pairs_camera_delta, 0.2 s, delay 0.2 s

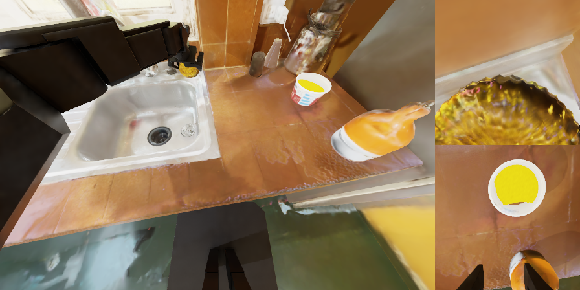R 295 -323 224, 6 44 90, 100 -9 -2, 29. L -127 -355 561, 9 1 100, 99 14 -9, 99. Base. Camera 328, 0 -50 -87

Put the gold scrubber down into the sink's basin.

R: position x=+0 y=+0 z=+0 rotation rx=+0.0 ry=+0.0 rz=-0.1 grip=+2 | L: position x=-1 y=-1 z=+1 rotation rx=+0.0 ry=+0.2 rz=+0.2 grip=-29 | base forward=+0 left=+0 turn_left=+0.0
